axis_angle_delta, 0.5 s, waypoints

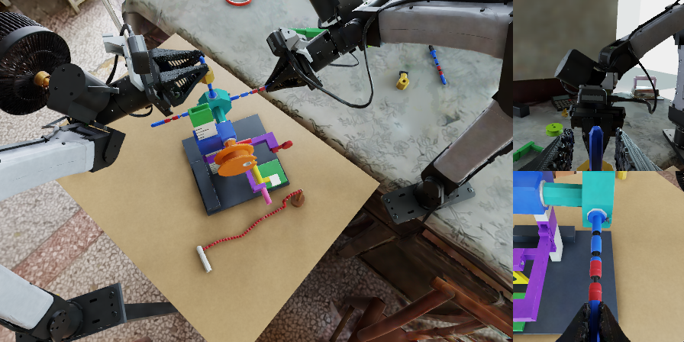R 293 -129 165, -2 87 -50, 100 4 2, 7. L 292 1 286, 3 -98 20, -100 -3 1, 29. Camera -83 15 709, 36 -10 -93, -32 -95 -2

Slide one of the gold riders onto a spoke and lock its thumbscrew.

right position: 0.0 0.0 0.0; gripper: 0.5
left position: 0.0 -0.2 0.0; rotation: 0.84 -0.50 0.22 0.6; gripper: 2.9
